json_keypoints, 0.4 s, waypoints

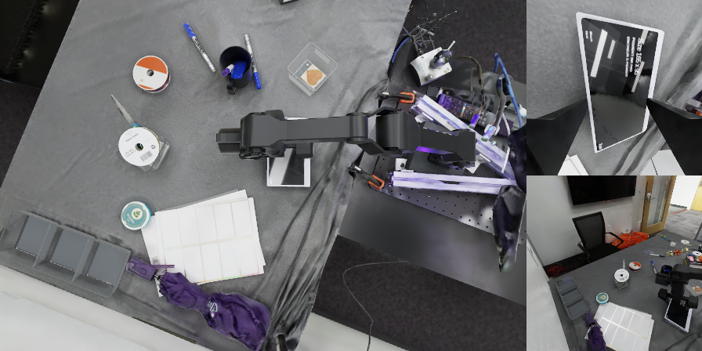R 405 144 42, -24 -9 -97, -91 -33 26, 84. Camera 410 268 855, 2 -5 -100, -93 -36 0
{"arm": {"points": [434.1, 155.0, 157.6, 452.6, 161.2, 28.4, 358.4, 126.6, 54.9]}}

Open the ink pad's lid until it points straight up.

{"arm": {"points": [417.1, 148.8, 183.8, 441.4, 157.1, 55.4, 345.2, 121.7, 77.8]}}
